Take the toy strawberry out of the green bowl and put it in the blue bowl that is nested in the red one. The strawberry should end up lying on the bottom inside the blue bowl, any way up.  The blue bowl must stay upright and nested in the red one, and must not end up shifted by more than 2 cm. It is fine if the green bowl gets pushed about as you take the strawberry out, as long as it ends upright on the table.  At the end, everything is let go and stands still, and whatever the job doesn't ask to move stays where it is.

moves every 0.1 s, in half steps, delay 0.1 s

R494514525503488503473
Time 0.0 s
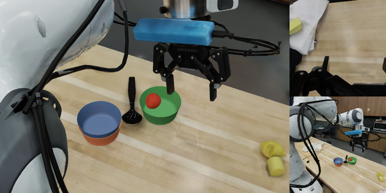C548 R530650381509592461414526543088e462577306

R487526550506474508473
R476550595511452513476
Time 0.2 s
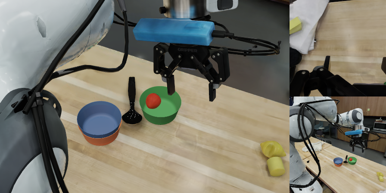C548 R530651383509592462413526542080e463577306

R465570627514436518487
R460584647515426520500
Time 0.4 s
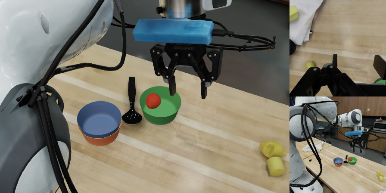C548 R528654389511594466408522532063e463577308

R459592653515420522500
R462598649515418522500
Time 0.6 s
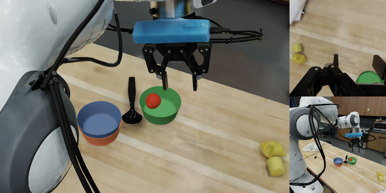C548 R525660400513595472403517515061e464578312

R467600646515418522500
R468606640517418523500
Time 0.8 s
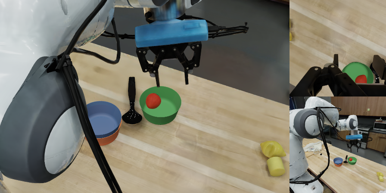C548 R522668411513597479401512495061e466579317

R471610639517418523500
R474622627517418523500
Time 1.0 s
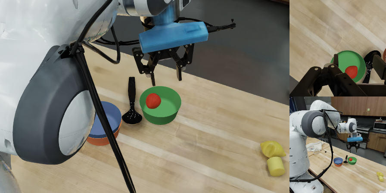C548 R519676420511598485403507475061e467581323

R476632618517418523500
R485624591515428520500
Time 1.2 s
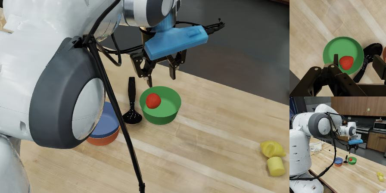C548 R517686429508599491410503456061e469583328

R491616566514438518500
R500574541509460513500
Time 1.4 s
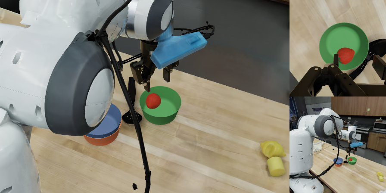C548 R515696435504600496420501441061e471586334

R504534524506476508500
R504504516505488505500
